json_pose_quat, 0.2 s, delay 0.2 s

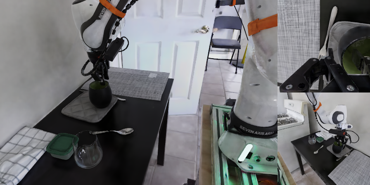R 570 -158 120, -2 -20 -98, -3 98 -20, 40. Camera 182 508 511, 27 -81 -52, -95 -31 -2
{"arm": {"position": [0.570, -0.158, 0.120], "rotation": [0.013, 0.014, -0.995, 0.102], "gripper": 0.040}}

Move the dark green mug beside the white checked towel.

{"arm": {"position": [0.573, -0.158, 0.107], "rotation": [0.001, 0.008, -0.994, 0.107], "gripper": 0.000}}
